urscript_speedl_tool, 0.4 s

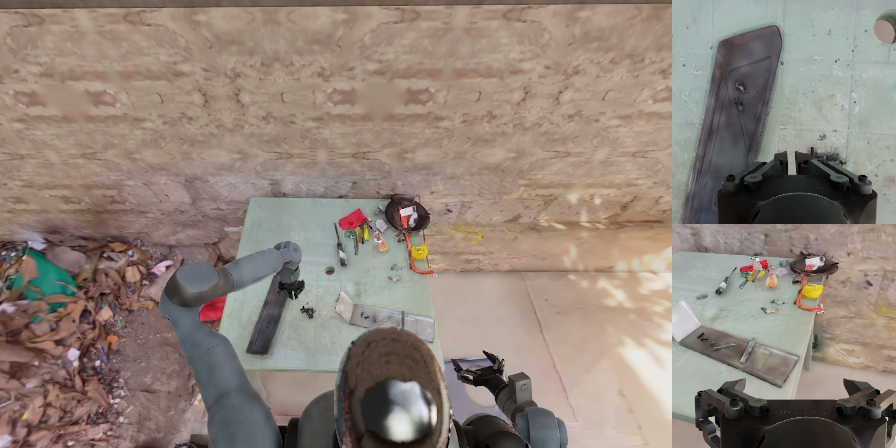R 386 1080 372, -22 59 78, 97 4 24, 103. L -171 1195 626, -2 100 3, 100 2 2, 9. Camera 1256, -1 77 64, 100 1 0

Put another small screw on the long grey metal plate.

speedl(in_tool([0.000, 0.000, 0.000, 0.00, 0.00, 0.00]), a=5) # right
rq_move(0) # right
speedl(in_tool([-0.012, 0.031, 0.017, 0.00, -0.01, -0.12]), a=5) # left
rq_move(233) # left
